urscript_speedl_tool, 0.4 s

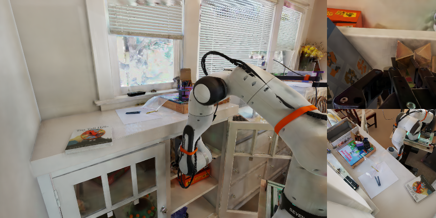R 80 669 888, -19 88 44, -85 8 -52, 22. Camera 697, -1 29 96, 100 2 0

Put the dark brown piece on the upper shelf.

speedl(in_tool([-0.001, 0.002, 0.008, 0.00, -0.01, 0.00]), a=5)
rq_move(254)
